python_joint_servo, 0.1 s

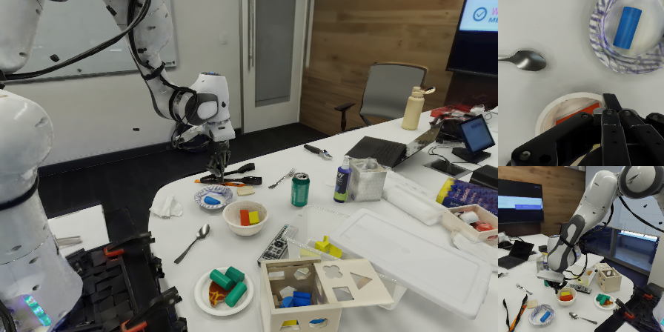R joints 43 36 -12 -120 15 155 73, 505 289 157, 2 0 -100, 81 59 2, 1. Camera 137 -514 651, 46 76 -45, 86 -51 0
arm.servo_j([0.754, 0.627, -0.214, -2.089, 0.259, 2.703, 1.267])
arm.gripper.move(0.001)

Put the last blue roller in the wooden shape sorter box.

arm.servo_j([0.779, 0.653, -0.221, -2.057, 0.269, 2.690, 1.333])
arm.gripper.move(0.041)
